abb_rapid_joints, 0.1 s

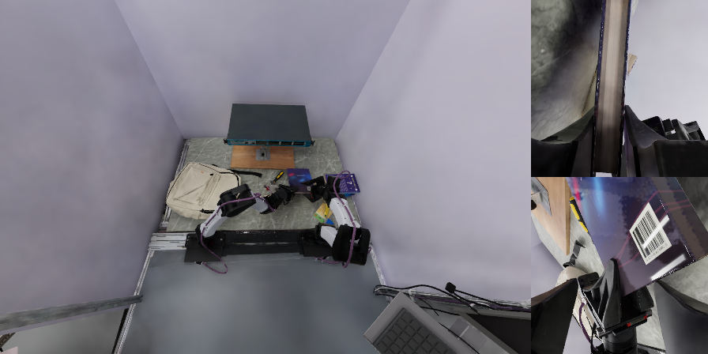R joints -10 59 27 -18 -25 65, 263 -249 101, 64 32 -70, -64 -27 -72, 71. L joints -65 130 65 47 -25 -110, 279 -204 62, 74 -61 -30, 36 -3 93, 19. Camera -180 12 975, 51 -3 -86, -2 -100 3
T_ROB_R: MoveAbsJ [-10.3,59.4,26.6,-17.6,-25.1,65.1], vmax, fine, tool0;
T_ROB_R: g_MoveTo 70.9;
T_ROB_L: MoveAbsJ [-65.2,130.4,64.6,46.6,-24.5,-109.6], vmax, fine, tool0;
T_ROB_L: g_MoveTo 19.3;

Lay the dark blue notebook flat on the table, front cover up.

T_ROB_R: MoveAbsJ [-10.1,58.4,27.9,-12.7,-25.3,65.1], vmax, fine, tool0;
T_ROB_R: g_MoveTo 70.0;
T_ROB_L: MoveAbsJ [-64.9,130.8,65.2,46.4,-24.7,-109.6], vmax, fine, tool0;
T_ROB_L: g_MoveTo 0.4;
